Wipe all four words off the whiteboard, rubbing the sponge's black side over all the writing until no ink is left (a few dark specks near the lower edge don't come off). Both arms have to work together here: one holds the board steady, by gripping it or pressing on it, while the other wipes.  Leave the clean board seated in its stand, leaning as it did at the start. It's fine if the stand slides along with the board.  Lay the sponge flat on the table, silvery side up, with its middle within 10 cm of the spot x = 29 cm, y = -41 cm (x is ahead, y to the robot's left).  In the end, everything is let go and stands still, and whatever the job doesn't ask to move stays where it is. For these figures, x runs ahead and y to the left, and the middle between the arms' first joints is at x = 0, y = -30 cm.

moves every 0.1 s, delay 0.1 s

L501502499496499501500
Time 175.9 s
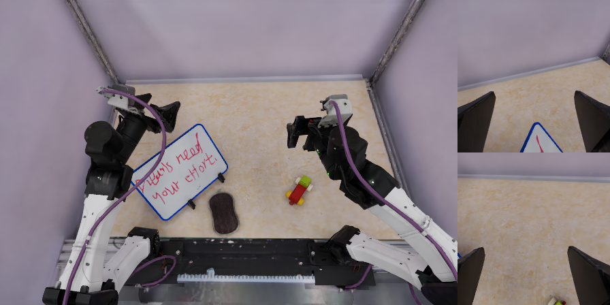C560 R546655365482518597598512516089 L449635372541485590590490457088

L502504498492497501500
L506512492486495503500
L509515486482493504500
L511521480479490505500
L509530478476488506500
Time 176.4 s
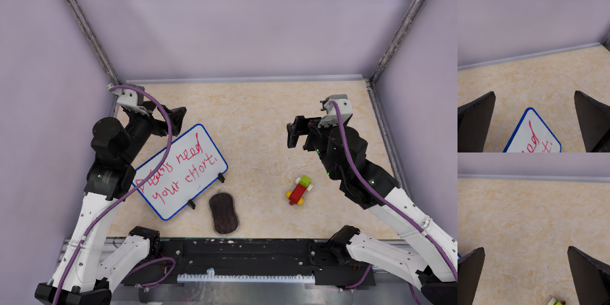C560 R546655365482518597598512516089 L454641370540499592591486460088

L501524484482488505500
L497525484482487504500
L498527484482486503500
L501520485485488502500
L506522481484489502500
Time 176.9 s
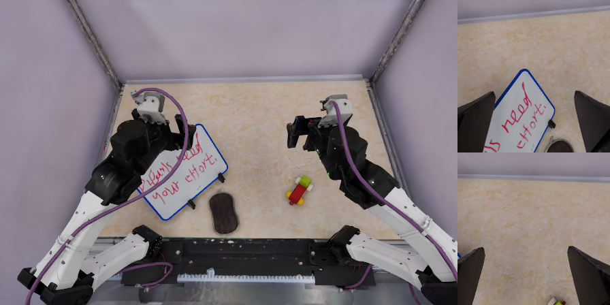C560 R546655365482518597598512516089 L459653362532525591595485471088

L503523481484487502500
L502519483486487501500
L505523481485487500500
L504525481484486500500
L505523482485487500500
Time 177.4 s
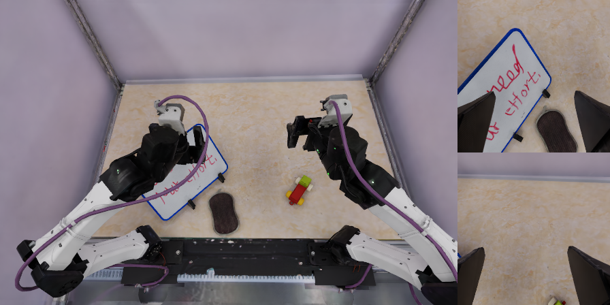C560 R546655365482518597598512516089 L465667354522549584598487483088

L507524480485487500500
L506525480485487500500
L507524480486487500500
L508526479485488500500
L509527479485488500500
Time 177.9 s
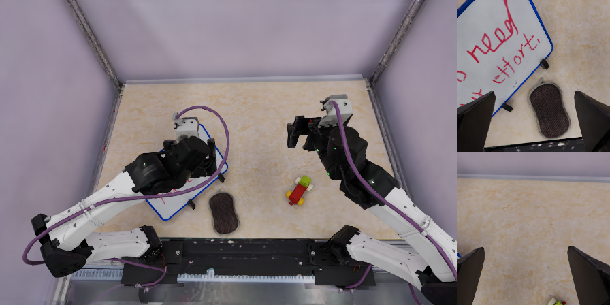C560 R546655365482518597598512516089 L470679347512566574599489493088

L510526480486488500500
L511528479485488500500
L513531478485489500500
L514533476484489500500
L509523482488492500500
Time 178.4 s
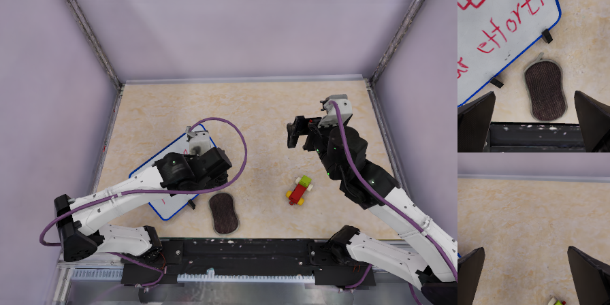C560 R546655365482518597598512516089 L475691339502579562600493505088

L508527481487492501500
L507531480486492501500
L509539476484492503500
L506534479486494503500
L507533481488494502500
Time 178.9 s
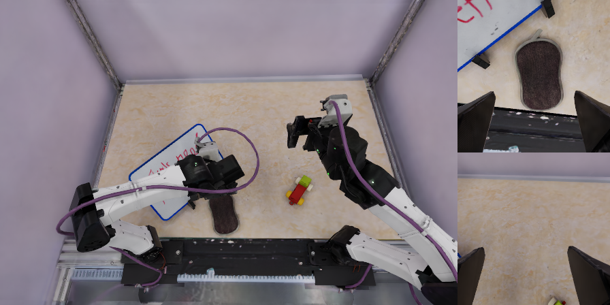C560 R546655365482518597598512516089 L479704333495588546599499515088

L507529484490495500500
L508530485491495500500
L508529486491496501500
L508523488493496500500
L506518491495497500500
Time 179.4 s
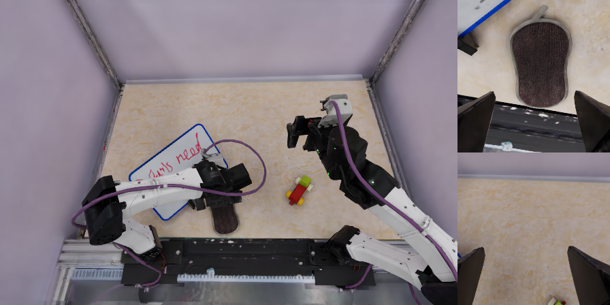C560 R546655365482518597598512516089 L481714329491592537598502519088

L503515493497498500500
L501513494
L500513495
L500512495
L500512495
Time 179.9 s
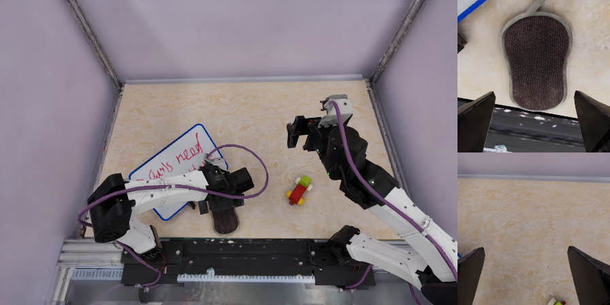C560 R546655365482518597598512516089 L483719327492593535598501520088

L500511495
L499508496
L499505496
L498503496
L497503496
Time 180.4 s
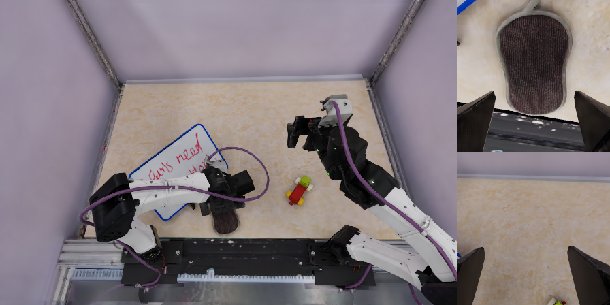C560 R546655365482518597598512516089 L484721327492593535598501520088

L496503496
L496503496
L496503497
L496502497
L496501498
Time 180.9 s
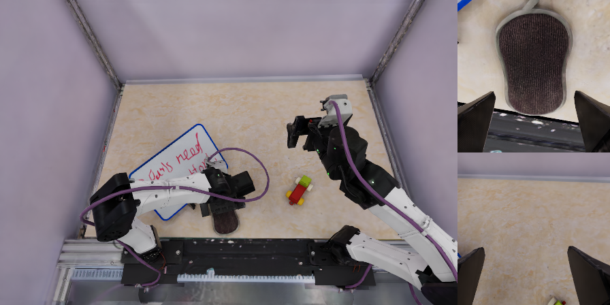C560 R546655365482518597598512516089 L484722327492594535598501520088

L497500498
L497500499
L498500499
hold
hold
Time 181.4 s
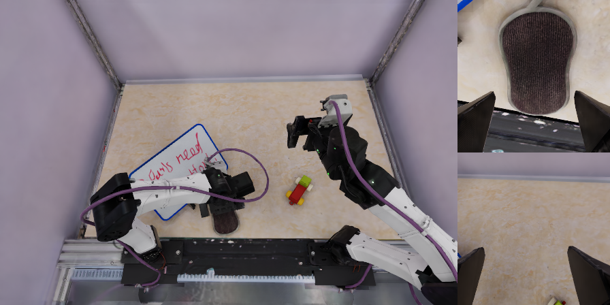C560 R546655365482518597598512516089 L483722326491594534598502521088

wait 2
L501501500
L501503499
L502506499
L503509498501499499500
L505508499
L507508500
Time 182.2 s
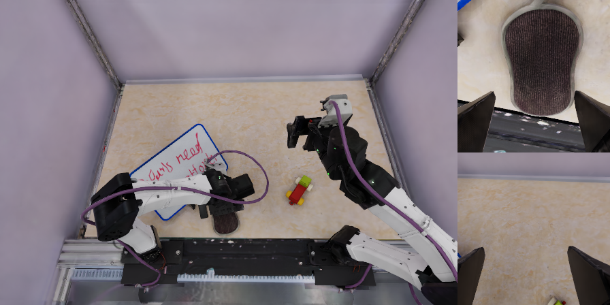C560 R546655365482518597598512516089 L482724325489594533598504520088

L508507501501499498500
L507507502
L507508502
L507508501501499498500
L507507501502499497500
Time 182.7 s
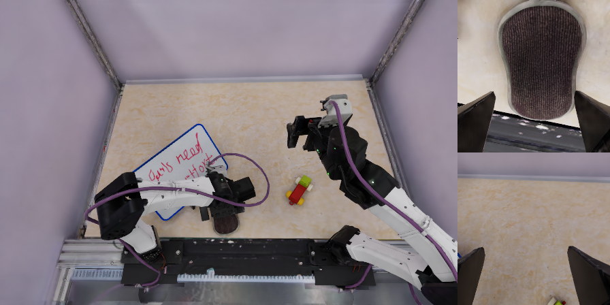C560 R546655365482518597598512516089 L483727324488594533598505521088

L507508501502499497500
L506508502502499497500
L506507503502499497500
L506508504
L506509504
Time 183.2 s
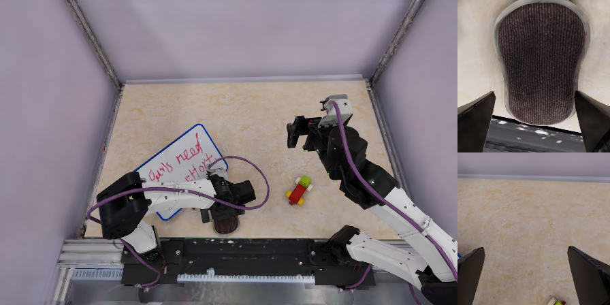C560 R546655365482518597598512516089 L483730324489594533598504522088

L506508504
L506508504
L505508503
L505508503
L504509503
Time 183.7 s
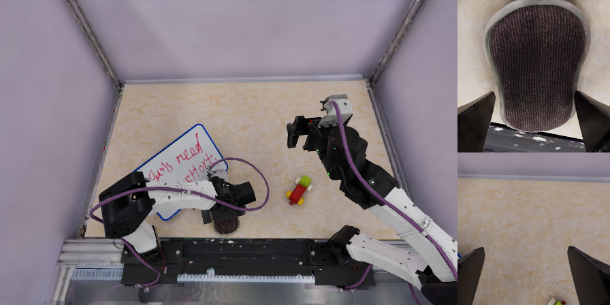C560 R546655365482518597598512516089 L484732324490594533598503522088

L503510503
L502510502
L501509502
L500500500
hold
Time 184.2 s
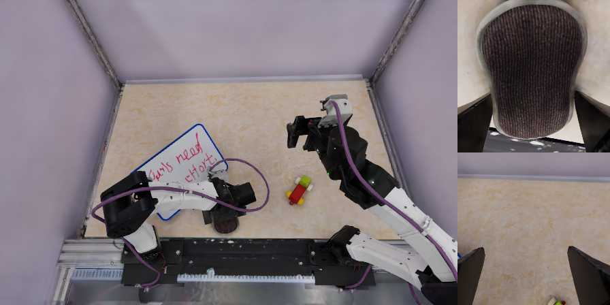C560 R546655365482518597598512516089 L484734324491594534598502522088

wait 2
L500497501
L500494502
L500494503
L501495505
L502497505
L502498505
L502500505
L502502505
L501504504
L501506504
L501506504
L501506504
L501506504
L501506504
L501506504
L501506504
L501506504
L501506504
L501507504
L501507504
L501507504500500500474
L501507504500500500474
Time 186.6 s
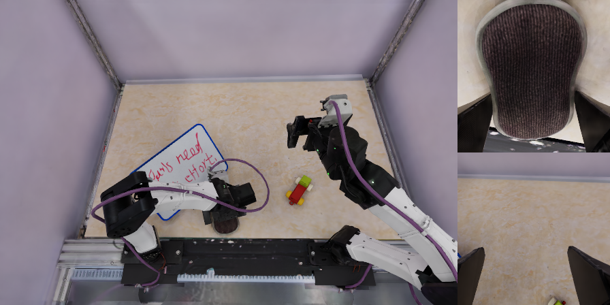C560 R546655365482518597598512516089 L485734324491594534598501522085

L500507503500501501479
L499507502500501501480
L499507503500501501480
R500500500500498502500 L499495503
R499500500500496503500 L499484504
R498500499500493505500 L500470507501502499490
R496501498500491507500 L501455510502503496490
R494500497500489508500 L505443513504504493490
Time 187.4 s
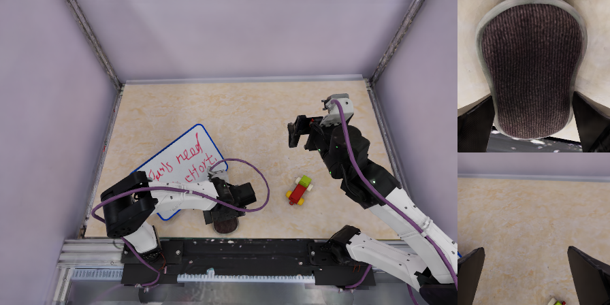C560 R547655365480519596597513518089 L484732324490594533598503522082

R490499496500487511500 L507436517507507487490
R487498496500485513500 L507437518510510484490
R486497496501486512500 L503450515509510486490
R484495496501484513500 L505451517511511485490
R482493495502482515500 L506452518512513483490
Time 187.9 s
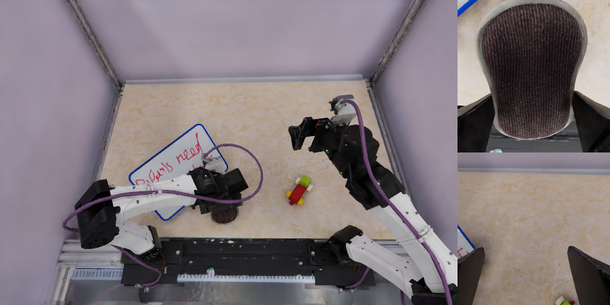C560 R546658365468520593593523528089 L485715328505591541598488515082

R482492495502481516500 L508450521513515480490
R480492494502479517500 L510448522515516476490
R477489492503478518500 L512451521516517476490
R477489491503477518500 L514454520516518476490
R477489491504477518500 L516454521517518476490
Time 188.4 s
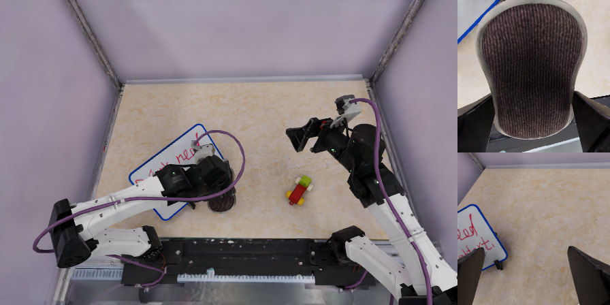C560 R543660365450515585582538542089 L484701334530582549594466500082

R477489491504477517500 L517453521518518474490
R476489492504478517500 L518451521519519473490
R476490491503478517500 L519450520520519473490
R477490491503478517500 L520448520521520472490
R479489491504479517500 L521447518522520472490
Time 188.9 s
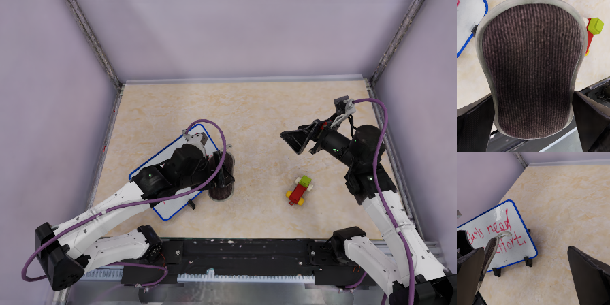C560 R536661363429504570560555558089 L485692342557563553580443480082

R479489491504479516500 L520445517522520471490
R479488490504480516500 L520443515524521471490
R479487489505480516500 L519441514525521470490
R479488489505481516500 L518441513526521470490
R477488489505481516500 L518441511527521470490
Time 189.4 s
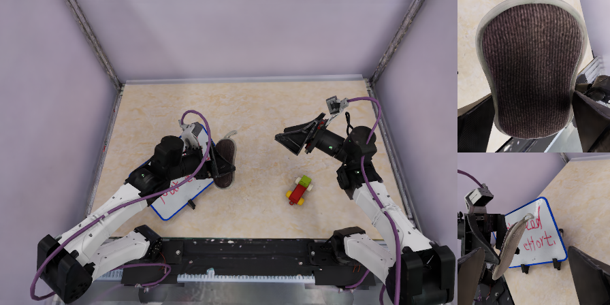C560 R530662363417492556538564566089 L487685348577540550561429464082

R476488488505481516500 L517442510527521471490
R471487485505480516500 L517443508527520471490
R469487484505480516500 L515442506527519470490
R469487484506485513500 L513445503526517472490
R473487486506490510500 L509449499524515476490
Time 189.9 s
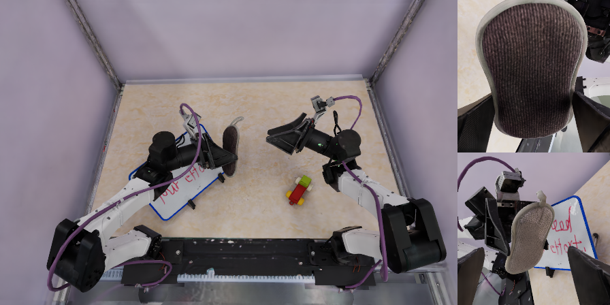C560 R520664362410478538513570570089 L493678354591509540532423445082

R477485487506494508500 L506452496523512480490
R482486493505498507500 L503455494521510483490
R486490499503500505500 L501461494519508486490
R488491502502501504500 L499468495516506488490
R489491503503502504500 L499473495514505490490
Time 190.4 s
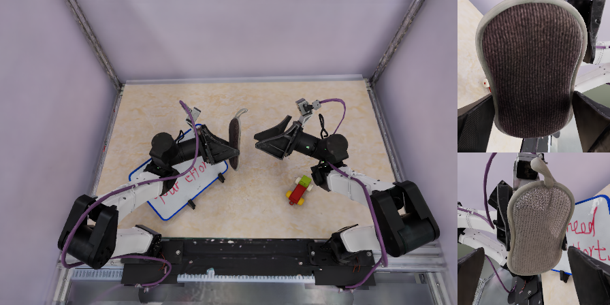C560 R512663358408472528502568573089 L496672356595488529511426433082

R489490504503502503500 L499477495513504491490
R488489504503502503500 L499478496512504491490
R489488504504502503500 L499479496512503492490
R491489504504503503500 L498480496511503493490
R494492505503503502500 L497481495510502494490
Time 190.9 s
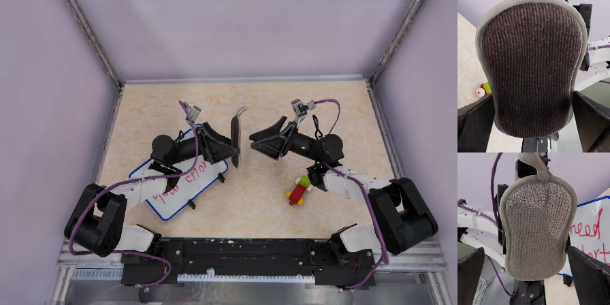C560 R508663357408471528500569573089 L497670356595480525504429430082

R496491505503503502500 L497482495510501495490
R497492505503502502500 L496484496509501496490
R497492504503502502500 L497485496508501497490
R497492504503502501500 L497487497507501497490
R498491503503502501500 L498490498505500498490
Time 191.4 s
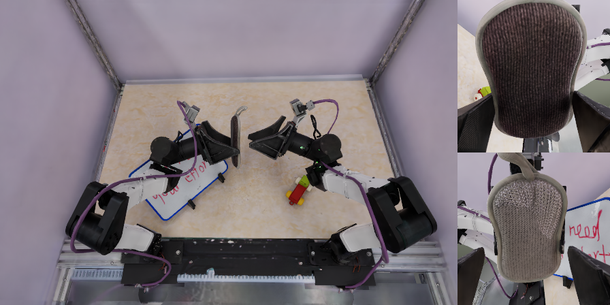C560 R508663358409471529501569573089 L497667355595476522500432426082

R498493502503501501500 L498492500503499499490
R499497501 L499495501
L499496501
L499496500
L500497500
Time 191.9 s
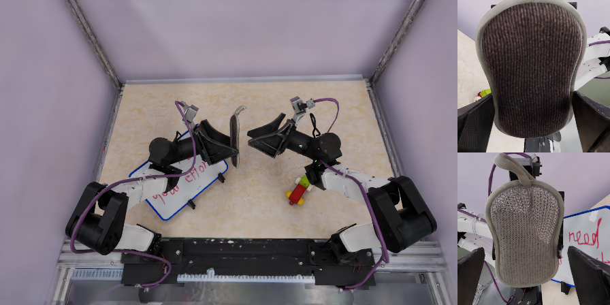C560 R507661359409469529501566575089 L496666354594474521499435424082

L500498501
L501500502
L501501503
L501500502
L501499502
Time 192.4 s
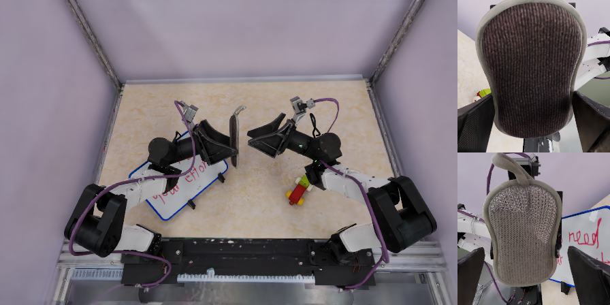C560 R507661359409469529501566575089 L496666354594475521499434425082

L501498502
L500498502
hold
hold
hold
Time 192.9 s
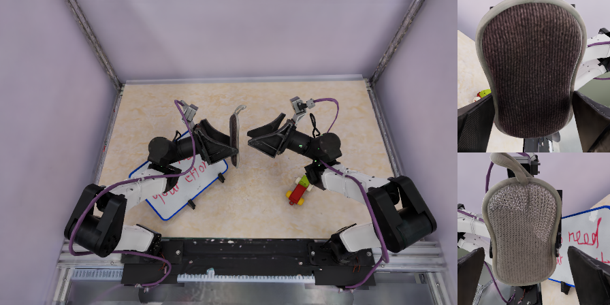C560 R507661359409469529501567575089 L496665354594474522499434425082

hold
R499500499500499501500
R497500499500498502500
R494500498500497503500
R492499498500496504500
R494496497501497504500
R494494497501497505500
R494493497501497506500
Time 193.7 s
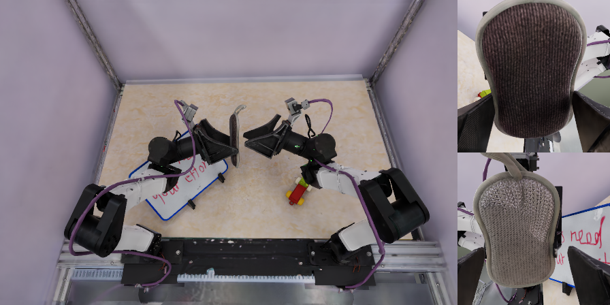C560 R504663359409468526497567574089 L496665354594474522500434424082

R495493498501497506500
R494494499500498505500
R495493499500498505500
R496492499500499504500
R495493500500500504500
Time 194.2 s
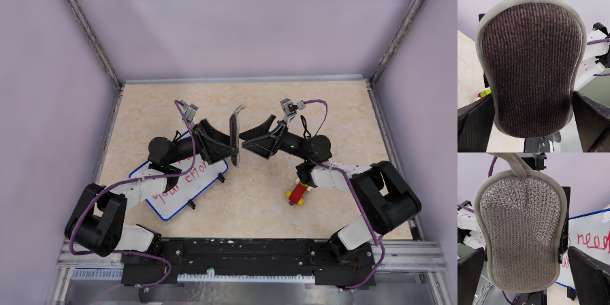C560 R501662358409464522492566575089 L496665355594474522500435424082

R494494500
R494495501
R494496501
R494496503
R495497503
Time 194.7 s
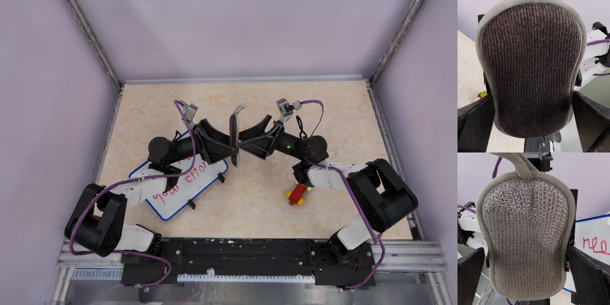C560 R499661357410462521490566574089 L496665355594474522500435424082

R494498503
R494499502
R495500502
R496501502
R498502502
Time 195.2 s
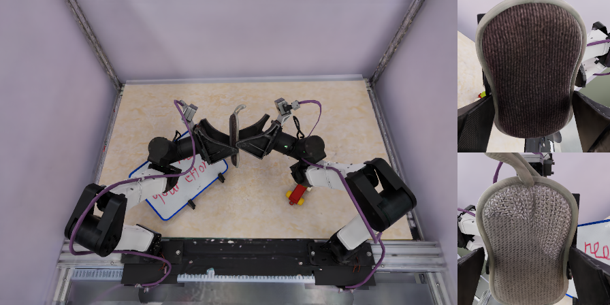C560 R497660358411461522489565575089 L496665355594474522499435424082

R498502502
R498502502
R498502502
R499502502
R499502502
R500502501
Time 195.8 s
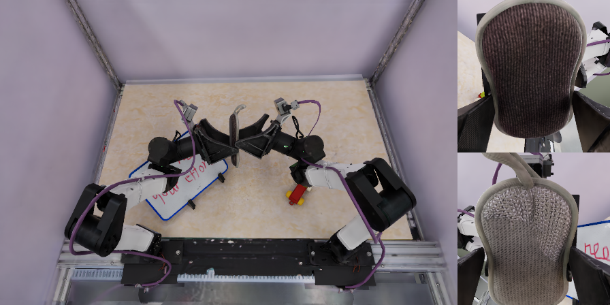C560 R497660358411461522490566575089 L496665355594474522499435424082

R500502501
hold
hold
hold
hold
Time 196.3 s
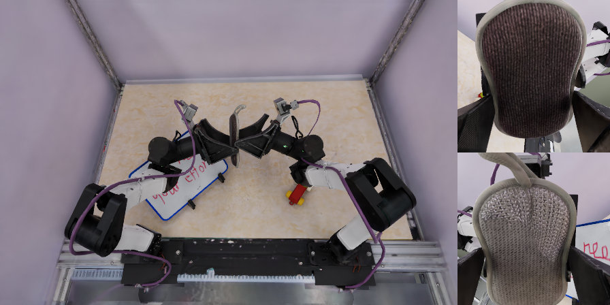C560 R496661358411461523490566574089 L496665355594474522500435424082

R500501499500499500473
R500500499500499500473
R500500499500499500480
R500500499500499500482
R500501499500499500482
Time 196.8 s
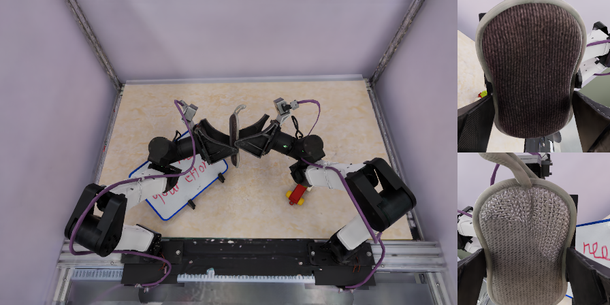C560 R496661358411461523490566574081 L496665355594474522500435424082

R500500499500499500482
L500500499500501500514
L500500499500500500507
L500500499500500500506
hold
hold
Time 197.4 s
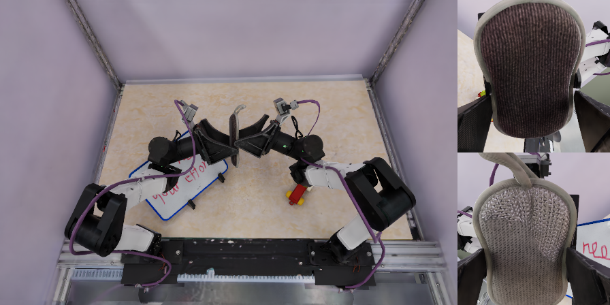C560 R496661358411461523490566574081 L496665355594475522500435424087

hold
R511500500 L491497499
R522502500 L481494499
R524505494502502496490 L467492499
R523509488503505493490 L456490498500499501500
R517508482504506491490 L456492492
R503506480507508489490 L457498490498501507500
R491512482507510485490 L458505490496499512500
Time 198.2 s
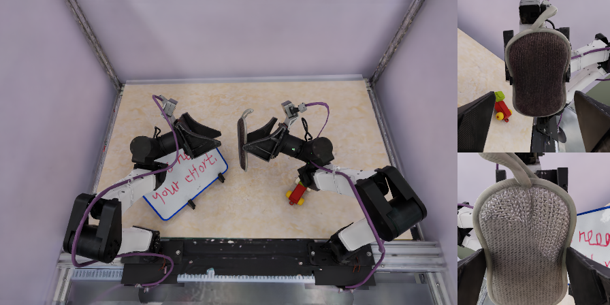C560 R503661354409466523495564577081 L481660359592474528506438422087

R483520486504511484490 L463508491495498514500
R475526488503515481490 L463511494493497517460
R471530492504518479490 L464515500492496519460
R476528498504517481490 L471516503491497517467
R475523500506518481490 L472520502490498517494
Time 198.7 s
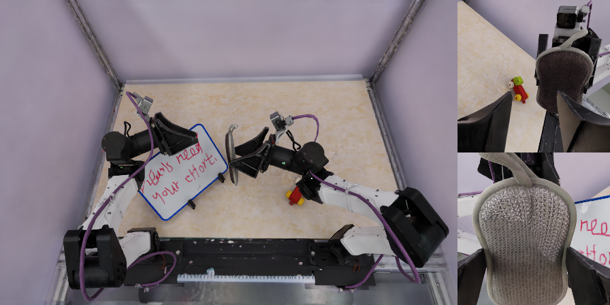C560 R493665344405479525508559580081 L466658359592488537523441423049

R474517504508520481490 L473525501488499517500
R475511501509518484490 L474525500488499515500
R472511499509518483490 L472526500487499516500
R472518504509519482490 L471529498486500517500
R471520505508519481490 L473528496486501516500
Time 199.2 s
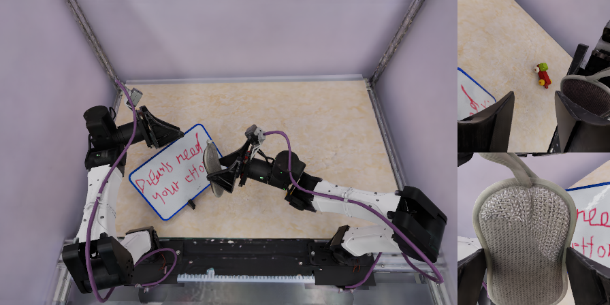C560 R480670339407495535528550582081 L456659364589507545541444428045

R470520503509518481490 L471528495486502517500
R470518505509518482490 L470528494485502517500
R471515505509517483490 L472527492485503516500
R470516504509517483490 L475528491484505514500
R471517504509517483490 L477527492484507511500
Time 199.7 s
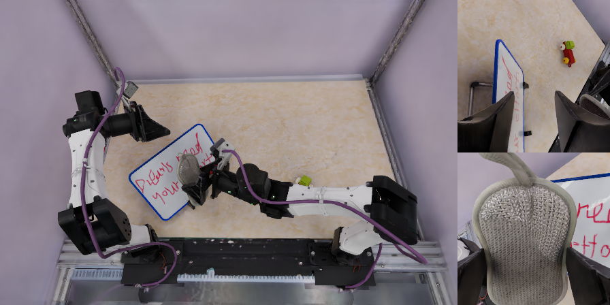C560 R464677335412511546547536581081 L443666369584532545555447436045

R470517503510516483490 L477524495484508510500
R470519504509515483490 L482527500484509505500
R470520506509515483490 L488529501483510501500
R470521507509515483490 L493531503483510497500
R483515507508512487490 L498520499487507496500
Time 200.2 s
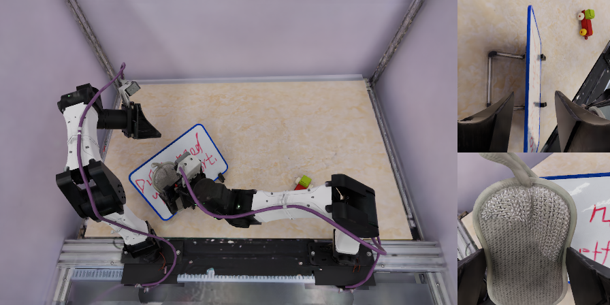C560 R448684333421522558561520576081 L434676374581549531557444440045

R487517508507511487490 L506513496491505495500
R491517510507510488490 L513504493495503495500
R486513512506510490490 L516501494497502495500
R487515509506509490490 L516503495496501494500
R492515507505507490490 L516504494495501494500
